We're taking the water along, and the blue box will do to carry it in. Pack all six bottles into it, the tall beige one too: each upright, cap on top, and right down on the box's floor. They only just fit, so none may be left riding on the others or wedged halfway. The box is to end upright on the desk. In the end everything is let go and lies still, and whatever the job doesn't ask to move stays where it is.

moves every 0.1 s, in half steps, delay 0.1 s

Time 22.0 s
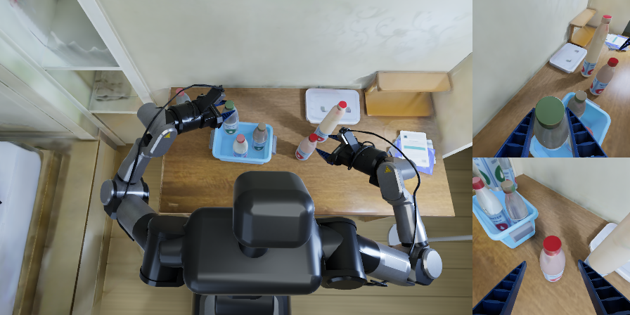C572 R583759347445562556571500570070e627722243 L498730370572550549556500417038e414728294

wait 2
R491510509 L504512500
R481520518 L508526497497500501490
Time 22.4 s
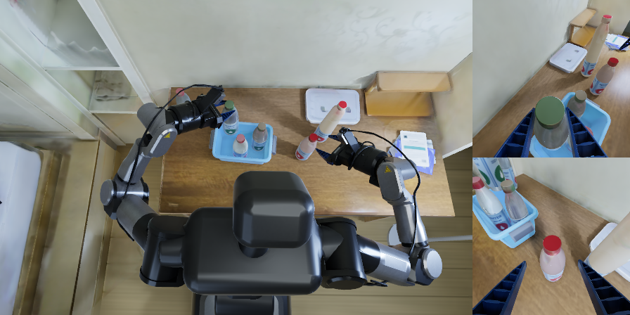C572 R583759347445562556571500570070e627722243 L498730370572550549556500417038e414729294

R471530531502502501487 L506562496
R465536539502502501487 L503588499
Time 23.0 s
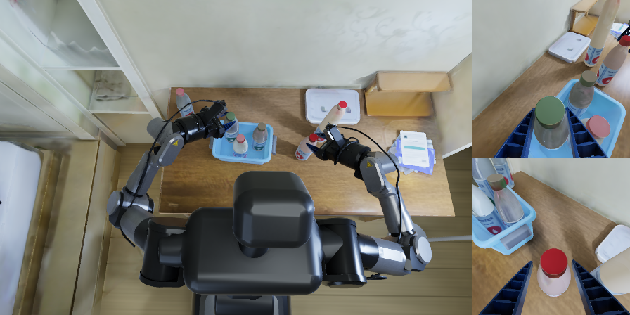C572 R575768355445562556572500570039e624728251 L498757370571551549556500417038e417740283

R498498504500500500462 L502568496
R498498504500500500462 L503546495
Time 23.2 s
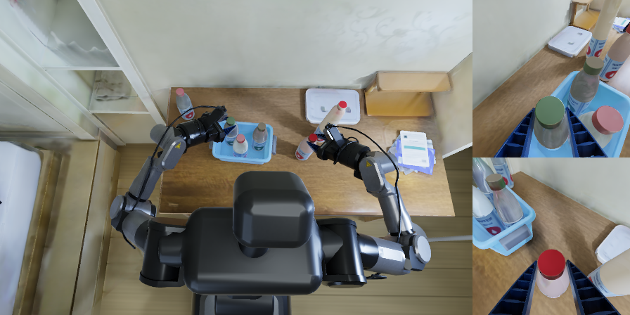C572 R575768355445562556572500570038e624728251 L498763369571551548556500417038e418742281

R497480501502500501462 L503518497500500500514
R497462501 L503508497500500500512
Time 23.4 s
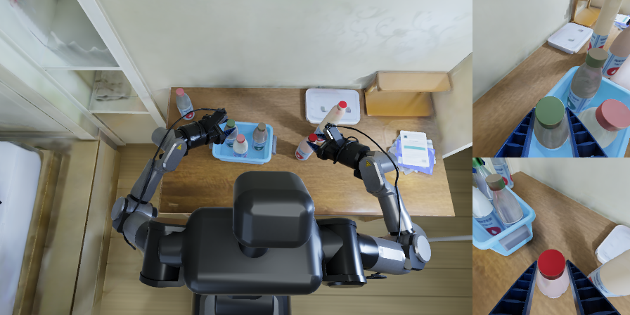C572 R575768355445562556572501570038e625727251 L498766369571551548556500417040e419743280

R479424503503492499490 L503502499500502500509
R461396504503486499490 L502508496
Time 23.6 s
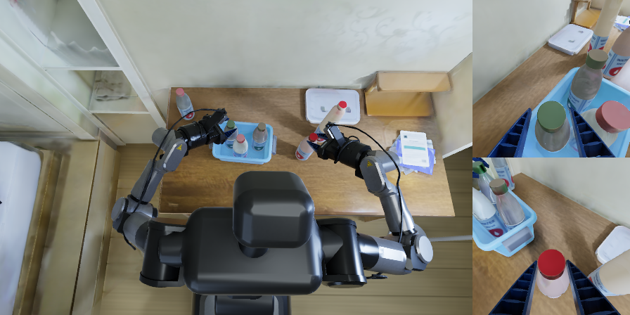C572 R574763354444563554571502571038e626725253 L499766369572550549556500417049e419743280

R445376505506480501490 L488496488
R441378504504478500490 L474484479
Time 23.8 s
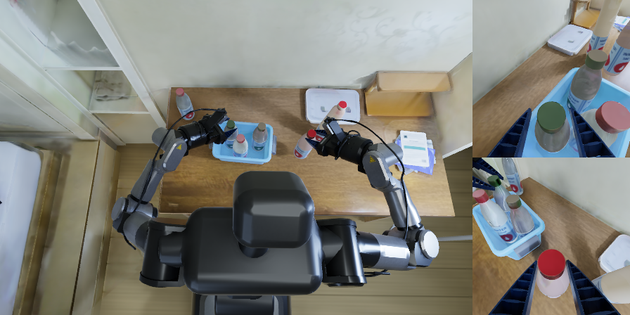C572 R568751354440562550566502575038e628720258 L498765369572550548556500417049e418742279

R438378505504480500490 L451474482499496502500
R437376504507478499490 L438472487499494502500
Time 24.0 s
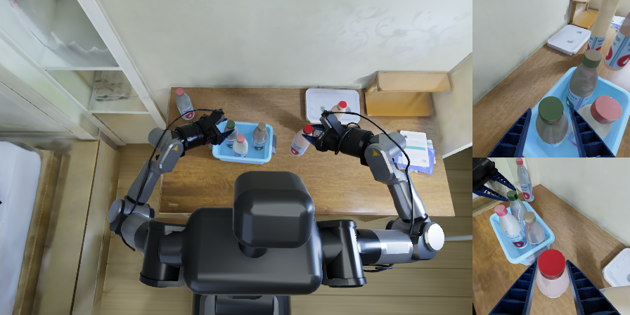C572 R564743354438563547561503579038e629716262 L495762367572550549556500417049e416741278

R434378500507478499490 L419488518499486502509
R435380503504480500490 L407504545499480502509
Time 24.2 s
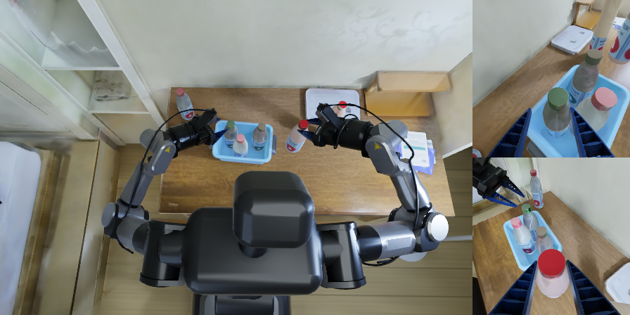C572 R555728353433562541553502585038e629709272 L486759368569550553560500420053e412739275

R430390503504480500490 L392510558497476501512
R426396503506480501490 L383508563498472499508e496496498
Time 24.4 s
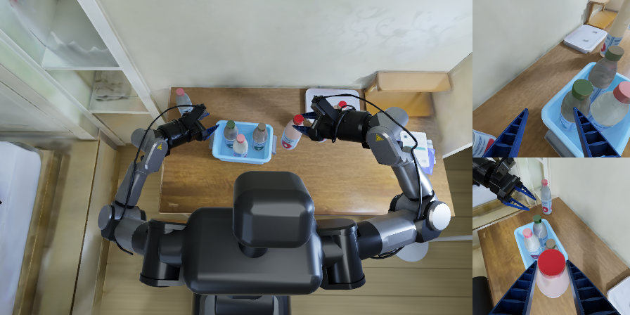C572 R550721353431563537549502587038e629705278 L478759373565550557565500424059e411738274

R425424501504484500490 L381508567500472500508e500498504
R423446500504488502490e476460553 L387510565498474499505
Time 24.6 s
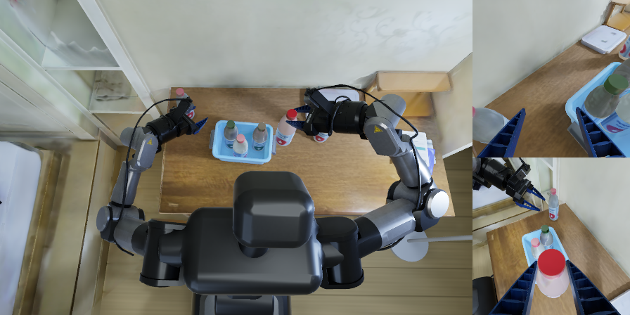C572 R543712352429563533543501590038e626701285 L465759380559550563573500432066e410738275

R409472498504490502490e470470550 L395504562500476500500
R398484497504492502490 L398502559499476502500
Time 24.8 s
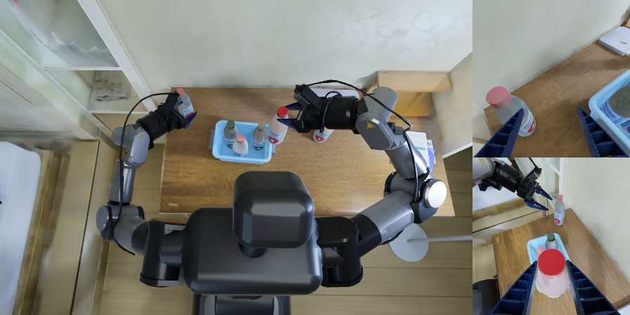C572 R533708353428562530540501592038e622697293 L451760389551550570581500441069e410736277

R413488493504492502490 L425504543499482502500
R441486495504494502490 L449504529500488500500
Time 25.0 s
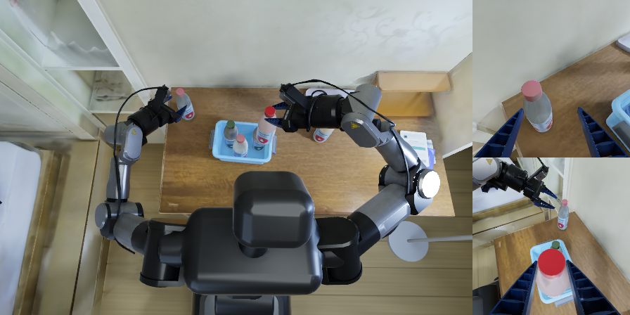C572 R523708352427562528537501593038e618697297 L442760394546550574585500447069e409735278

R471490500 L476506513
R487490499 L495502502
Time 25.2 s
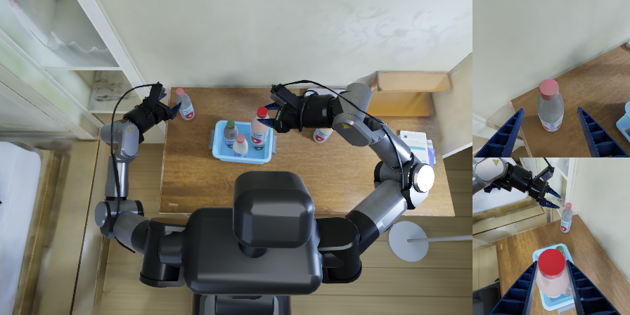C572 R521708351427562528536501593038e617697299 L439760395544550575586500449069e409735279

R497490503
R497490503 L501504498
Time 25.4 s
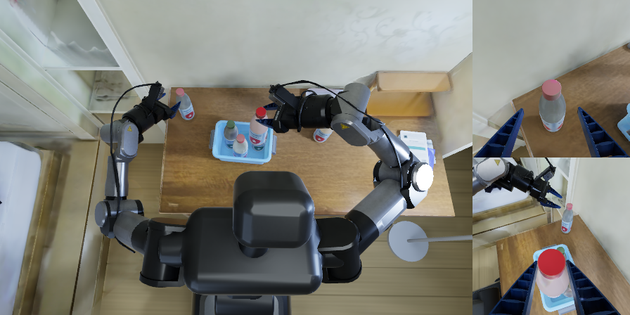C572 R520708351427562528536501593038e616697300 L439760395544549575586500449069e409735279

R497492503 L499506497
R497492503 L499504497
R497494501 L501504498
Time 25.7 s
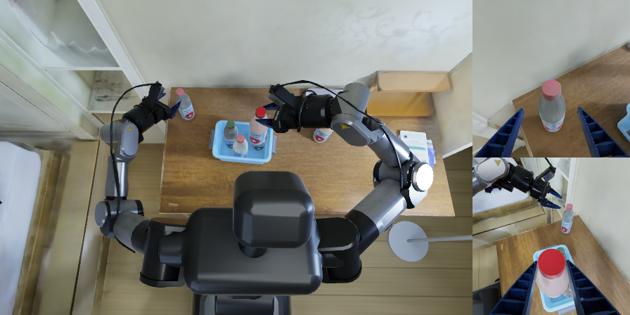C572 R520708351427562528536501593038e616696300 L439760395544549575586500449069e409735279

R499494502 L501504498
R500496500
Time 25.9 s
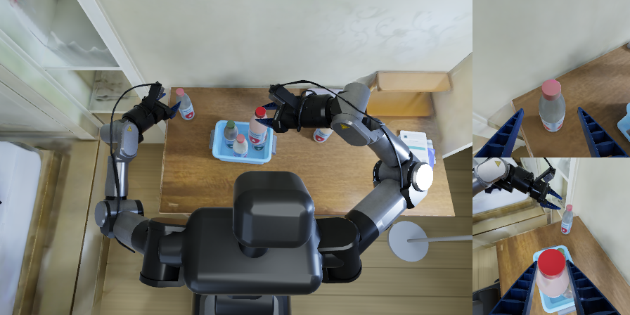C572 R520707351427562528536500593038e616696300 L439760395544550575586500449069e409735279

hold
hold
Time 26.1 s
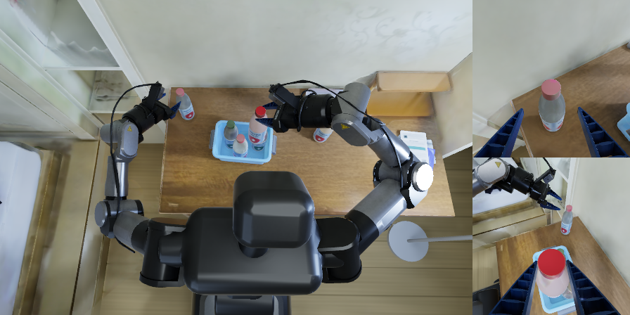C572 R520707352426562528536500593038e616696300 L439760395544550575586500449069e409735279

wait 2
R500518500 L508510512
R501534498 L513518524
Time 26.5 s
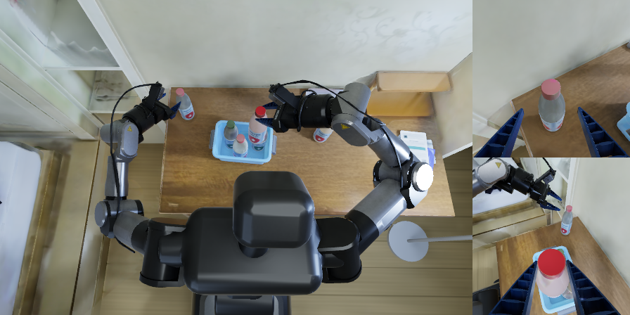C572 R520708352426561528536500593038e617697299 L439762396544550574586500449069e410735280

R503572495 L525522540500500500487
R503602495 L532526550502500501487
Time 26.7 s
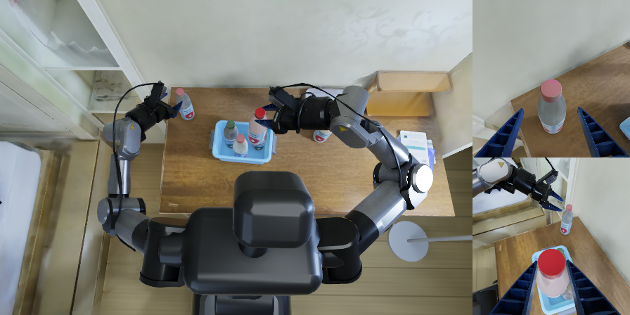C572 R520713352426560529536499593038e618700297 L441764400544551574586500449063e412735283

R504620491 L531522543502502501488
R502620492 L523516532500500500494
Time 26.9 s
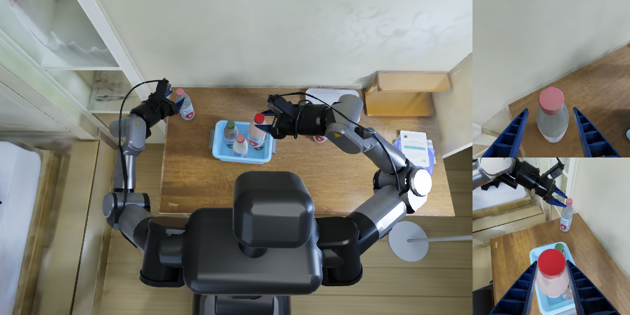C572 R520725352426561529536499593038e619706294 L444768404544551574586500448054e415735287

R502620492 L511504518501500498460
R500618491 L506498507501500498460
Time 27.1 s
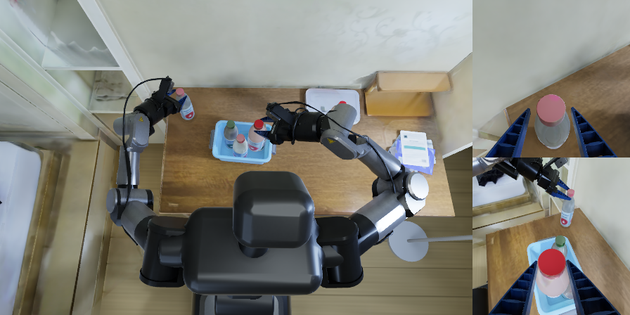C572 R520733352426561529536499593038e619710292 L445768406544551574586500449045e417735289

R499614493 L501496503501500498462
R500610496e484566473 L503496503500500500462
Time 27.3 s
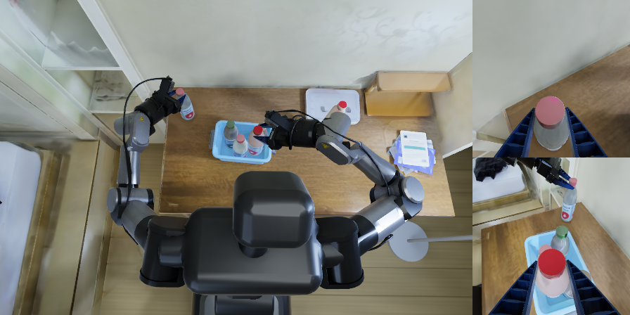C572 R520745351426561529536499593038e619716289 L446769406544550574586500449038e417735290

R500598496e480560476 L504476502500500500463
R498584495 L504456500
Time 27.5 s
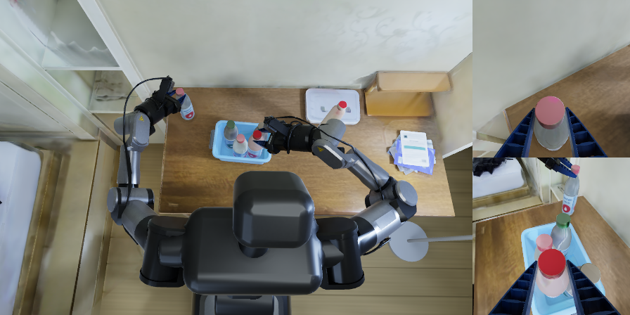C572 R521758352427562529536499593038e617723285 L446768405544552573586499449038e417735290

R498558495 L520414485504506500490
R498540495 L535386468504512500490
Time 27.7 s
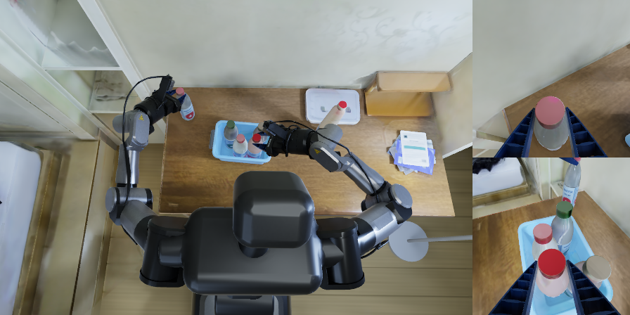C572 R521764352427562529536499593038e616726284 L448762404546552572585499447038e415733289

R497518497498500499514 L546374457506516501490
R498508495498500499512 L549378452504516500490
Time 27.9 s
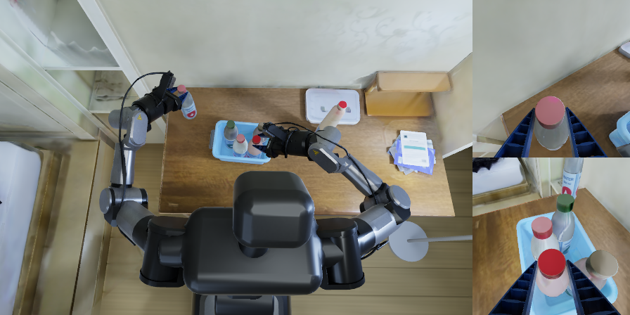C572 R521766352427562529536500593040e616727283 L452750399550551570582499442038e411730288

R498504495498498499509 L552376449504516500490
R500506496 L552374449504518500490
